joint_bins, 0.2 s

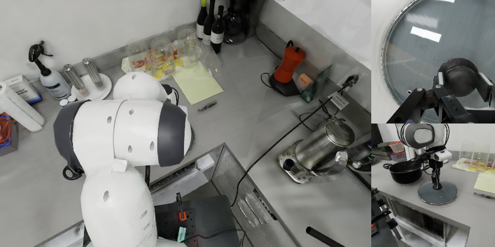R joints -11 24 -2 -135 0 159 41, 498 -106 55, 1 0 -100, 80 60 1, 47. Camera 21 -120 971, 49 -7 -87, -15 -99 -1

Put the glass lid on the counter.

129 128 127 128 127 128 129 187
